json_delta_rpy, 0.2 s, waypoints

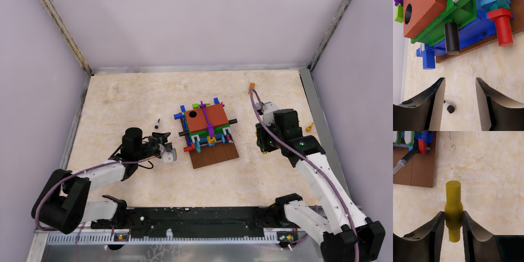R 242 -232 160, 62 25 -74, 35 -94 -1, 22. L 294 118 87, 51 -77 -38, -69 -9 -72, 39. Camera -159 -17 945, 49 3 -87, 0 -100 -3

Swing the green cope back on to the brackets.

{"right": {"position": {"x": 17.4, "y": 1.2, "z": 16.2}, "rotation": {"roll": 0.7, "pitch": -5.2, "yaw": 3.5}, "grip": 0.00}, "left": {"position": {"x": 7.6, "y": -5.2, "z": 7.5}, "rotation": {"roll": 0.0, "pitch": -11.4, "yaw": 3.2}, "grip": 0.47}}
